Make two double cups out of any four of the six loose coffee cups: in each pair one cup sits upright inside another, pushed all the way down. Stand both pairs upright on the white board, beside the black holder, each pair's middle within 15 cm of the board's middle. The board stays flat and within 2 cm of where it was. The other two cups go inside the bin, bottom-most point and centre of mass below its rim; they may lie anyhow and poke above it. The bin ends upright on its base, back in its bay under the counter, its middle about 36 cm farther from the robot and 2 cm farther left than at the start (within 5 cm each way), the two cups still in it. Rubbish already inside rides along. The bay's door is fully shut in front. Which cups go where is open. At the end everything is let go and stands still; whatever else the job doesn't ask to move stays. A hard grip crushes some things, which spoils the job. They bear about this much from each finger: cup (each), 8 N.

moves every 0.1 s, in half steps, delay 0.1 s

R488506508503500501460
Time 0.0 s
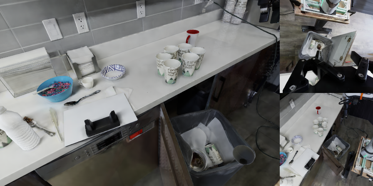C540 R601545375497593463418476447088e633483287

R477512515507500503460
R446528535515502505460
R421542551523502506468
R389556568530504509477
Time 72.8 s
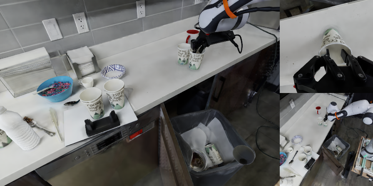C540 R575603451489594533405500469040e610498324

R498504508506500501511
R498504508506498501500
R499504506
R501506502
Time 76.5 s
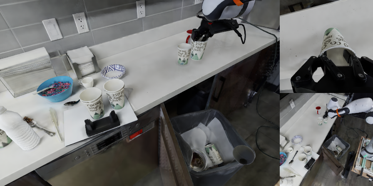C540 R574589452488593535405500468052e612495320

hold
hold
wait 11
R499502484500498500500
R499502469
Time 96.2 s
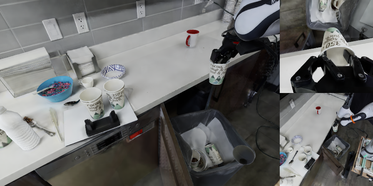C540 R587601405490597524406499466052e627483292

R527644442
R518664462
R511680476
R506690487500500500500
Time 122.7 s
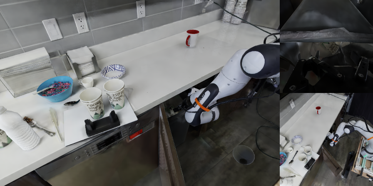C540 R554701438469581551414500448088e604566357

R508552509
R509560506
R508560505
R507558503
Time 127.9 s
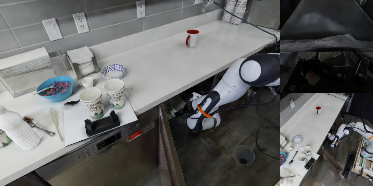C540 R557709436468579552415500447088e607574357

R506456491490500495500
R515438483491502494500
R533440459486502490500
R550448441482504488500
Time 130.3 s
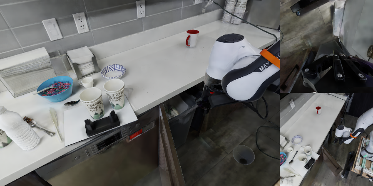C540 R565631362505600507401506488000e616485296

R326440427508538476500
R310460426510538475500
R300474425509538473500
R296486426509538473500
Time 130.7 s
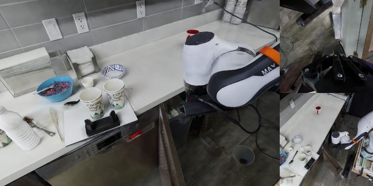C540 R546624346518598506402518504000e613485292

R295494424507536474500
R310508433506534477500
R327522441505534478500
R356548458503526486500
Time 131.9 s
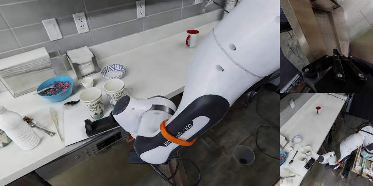C540 R518655327543590503412541525000e570511292

R500500500500500500500
R493484497
R478478500
R471476503
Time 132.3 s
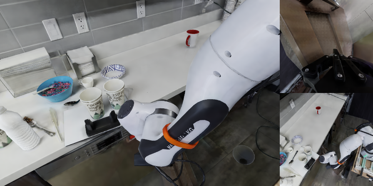C540 R523659327545589502413543524000e569512293

R466476503502500506500
R469480504
R473486503
R482496502
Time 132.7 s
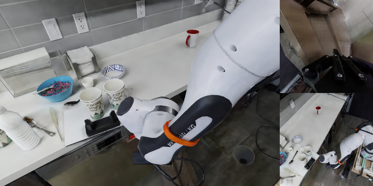C540 R521656327543590503412541525000e570511293

R490502499
R496506498
R499508498
R499508498
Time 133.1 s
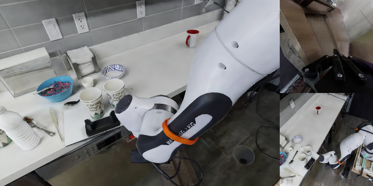C540 R519655328542591503412540525000e570511293

R497508499
R497508499
R497506499
hold
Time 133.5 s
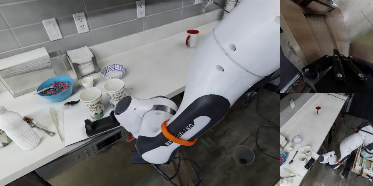C540 R519656327543590503412541524000e570511292

hold
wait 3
R492510498501500502500
R483522497502498506500
R467546497504498509500
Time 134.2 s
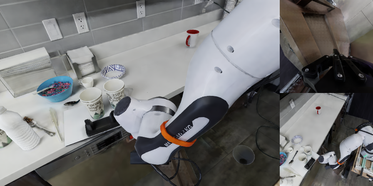C540 R519656327543590503412541524000e569513292

R453570497504496514500
R451590498505496516500
R454602499505496516500
R468616502503498512500
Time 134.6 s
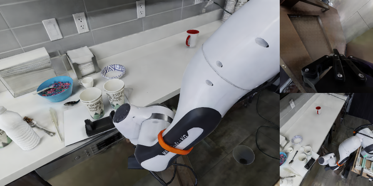C540 R514664327539592506410537522000e565517292

R481624503503500508500
R489630505502502506500
R492634505502502506500
R492634505499502506500
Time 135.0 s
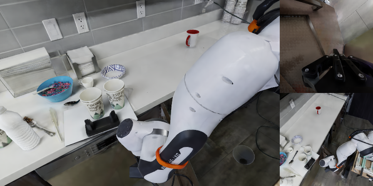C540 R513680327537592508409535521000e559528293

R492632505499504506500
R489612505497504507500
R486590504498504508500
R485558503498504508500
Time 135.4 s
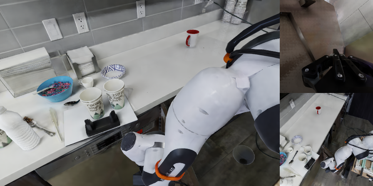C540 R515698327538592509409536521000e554540294

R484532501498506508500
R483514499497506509500
R483506499495506508500
R487504499495504508500
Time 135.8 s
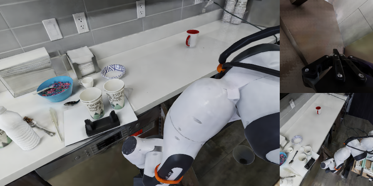C540 R514703328538592509409535521000e553545294

R490506499497504507500
R494506499497504507500
R497504499
hold
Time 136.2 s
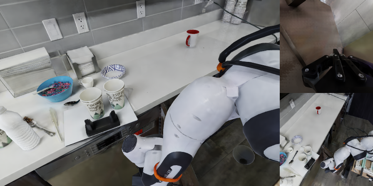C540 R513703328535593507408533523000e553546295

R503502498
R505500497
R505500497
R503498498
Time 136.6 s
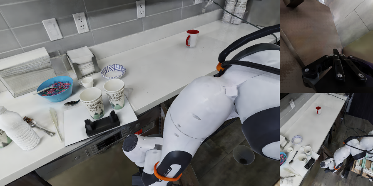C540 R512703328534594507408532523000e553546296

R504498499
R503496501
R503496501
R502496499
R500496500
R500496500
R500496500
R500496500
R500496500
R500496500
R500496500
R501496502
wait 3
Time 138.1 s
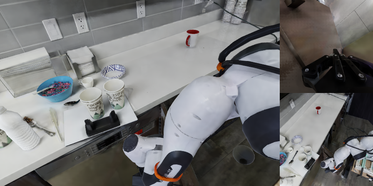C540 R513703328534594507408532523000e553545296

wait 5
R514502500501498497500
R530504502
R548508504501496497500
R561508506502494499500
R568508506502494499500
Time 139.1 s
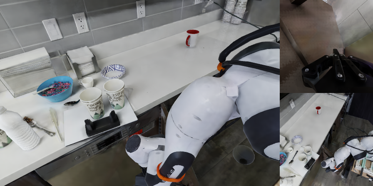C540 R517704328536593507408533522000e553545295

R573506505503494498500
R576504507503492498500
R582504508503490498500
R591502515506486501500
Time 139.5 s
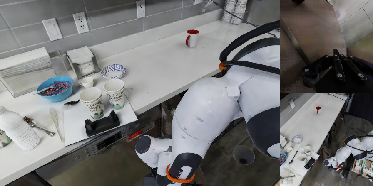C540 R526706329536593509408533520000e553543295

R597500520507482503500
R587496520507482503500
R590494525506482501500
R588494529507480503500
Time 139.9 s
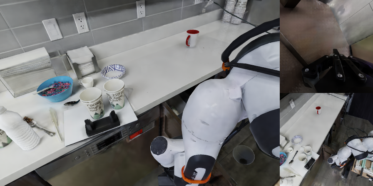C540 R539707333533593514406531516000e554541293

R578494528507480503500
R581494533505480504500
R583496536505478504500
R573498536503480505500
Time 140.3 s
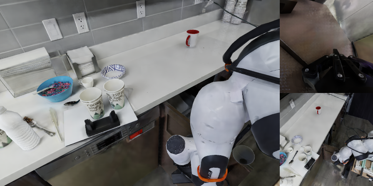C540 R551706338530593520405528509000e554540292

R574500544503480505500
R573506550503478505500
R565510548502478503500
R567514554501478504500
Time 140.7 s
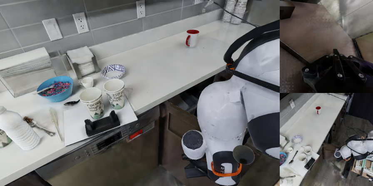C540 R562704346525594525403525502000e554541294

R564518558499478506500
R558520555497480507500
R558522563495480508500
R555522569495480508500
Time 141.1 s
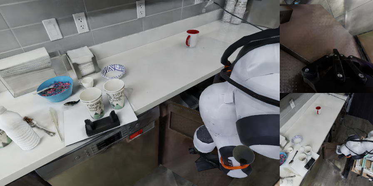C540 R571703355519593530403522494000e554545298

R550522565495482508500
R547524572493482507500
R542526575491480508500
R532526570491480508500
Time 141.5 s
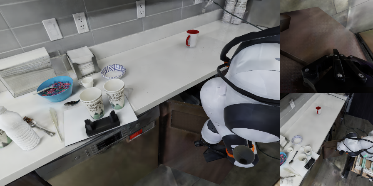C540 R578702365514594532403519486000e556548307

R525528579492480510500
R523530586492480510500
R516530580494482509500
R511532586495480510500
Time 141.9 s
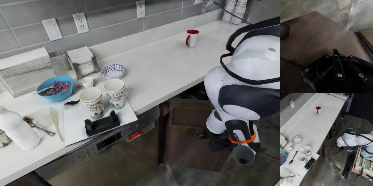C540 R584702377508595531404516477000e561550320

R507530591495478510500e575524604
R503532584497480509500e576522598
R498532588498480511500
R489532589499480513500
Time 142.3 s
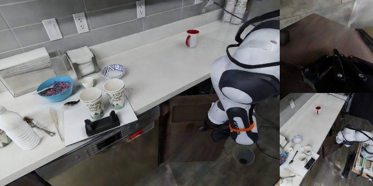C540 R587702392503594533406513469000e570550333

R480532580499480513500
R477532585502478513500
R471532588503478515500
R468534583504478517500e581542569
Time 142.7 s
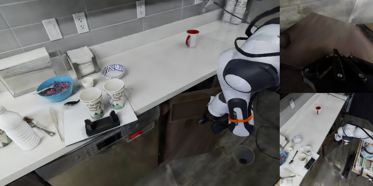C540 R587701403497594535408511463000e578551341

R468536578504480517500e584542567
R464536573504480517500
R463534572504480517500
R463530565503482515500
